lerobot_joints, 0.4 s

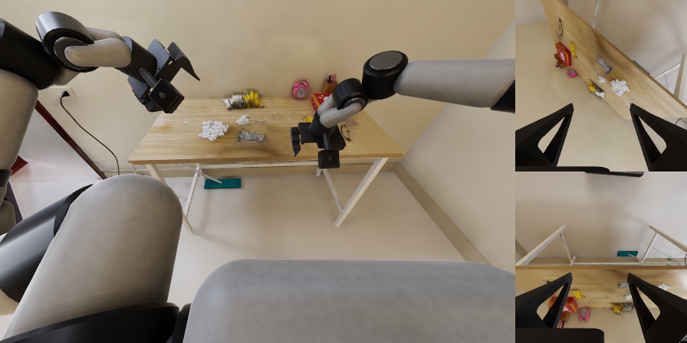R joints -76 52 -67 -108 -34 -41 -66, 470 -94 160, 24 2 -97, -5 100 1, 89. L joints -4 67 41 -130 3 -36 -80, 492 242 327, 60 -38 -71, -31 71 -64, 89. Torso joints 520. Base. Camera 65 61 495, 70 0 -72, 1 -100 0
{"right_j1.pos": -75.7, "right_j2.pos": 51.8, "right_j3.pos": -67.2, "right_j4.pos": -108.4, "right_j5.pos": -33.6, "right_j6.pos": -41.2, "right_j7.pos": -66.0, "right_grip.pos": 99, "left_j1.pos": -4.2, "left_j2.pos": 67.0, "left_j3.pos": 41.5, "left_j4.pos": -129.8, "left_j5.pos": 2.8, "left_j6.pos": -36.2, "left_j7.pos": -80.3, "left_grip.pos": 99, "t1.pos": 520.0, "forward.pos": 0.0, "left.pos": 0.0, "turn_left.pos": 0.0}

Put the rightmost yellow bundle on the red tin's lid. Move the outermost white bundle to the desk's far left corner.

{"right_j1.pos": -75.7, "right_j2.pos": 51.8, "right_j3.pos": -67.2, "right_j4.pos": -108.4, "right_j5.pos": -33.6, "right_j6.pos": -41.2, "right_j7.pos": -66.0, "right_grip.pos": 99, "left_j1.pos": -18.6, "left_j2.pos": 66.6, "left_j3.pos": 18.7, "left_j4.pos": -126.6, "left_j5.pos": -4.3, "left_j6.pos": -35.2, "left_j7.pos": -78.4, "left_grip.pos": 99, "t1.pos": 520.0, "forward.pos": 0.0, "left.pos": 0.0, "turn_left.pos": 0.0}
